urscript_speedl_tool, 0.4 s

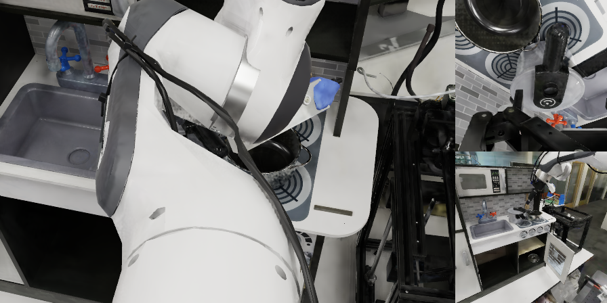R -32 618 606, -26 89 38, -83 -1 -56, 87. Camera 776, 0 76 64, 100 0 0

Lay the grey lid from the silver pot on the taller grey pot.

speedl(in_tool([-0.002, -0.001, -0.007, 0.01, 0.00, -0.01]), a=5)
rq_move(1)
